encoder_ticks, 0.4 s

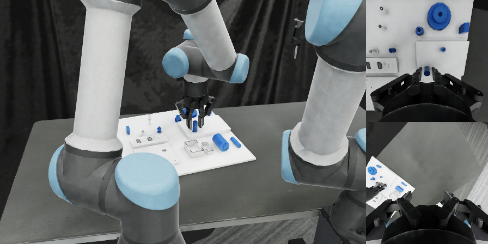R joints -204 -117 117 -89 -90 18, 323 -246 307, -1 0 -100, -67 -74 1, 85. L joints -218 -70 115 -135 -90 -46, 494 36 52, 0 0 -100, 14 -99 0, 28. Camera -603 313 661, 86 -19 -47, -21 -98 0
-270,712,3376,1040,1025,2255,85,-427,1248,3360,510,1023,1529,28

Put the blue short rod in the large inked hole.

-270,712,3376,1040,1025,2255,85,-427,1248,3360,510,1023,1529,20
